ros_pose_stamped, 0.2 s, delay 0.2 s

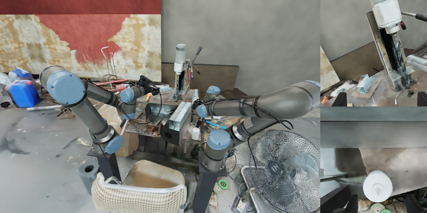R 272 -279 143, 5 20 -98, 96 -26 0, 64. L 321 67 413, 92 -33 -20, -38 -87 -32, 87. Camera -676 -146 906, 82 14 -55, 17 -99 0
right_pose: {position: {x: 0.2720, y: -0.2793, z: 0.1429}, orientation: {x: -0.791, y: -0.604, z: -0.081, w: 0.063}}
right_gripper: {position: 0.0639}
left_pose: {position: {x: 0.3209, y: 0.0675, z: 0.4131}, orientation: {x: 0.729, y: -0.258, z: 0.634, w: 0.006}}
left_gripper: {position: 0.0872}

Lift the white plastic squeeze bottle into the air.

right_pose: {position: {x: 0.2684, y: -0.2762, z: 0.1123}, orientation: {x: -0.791, y: -0.603, z: -0.080, w: 0.062}}
right_gripper: {position: 0.0643}
left_pose: {position: {x: 0.3208, y: 0.0675, z: 0.4132}, orientation: {x: 0.729, y: -0.258, z: 0.635, w: 0.006}}
left_gripper: {position: 0.0876}
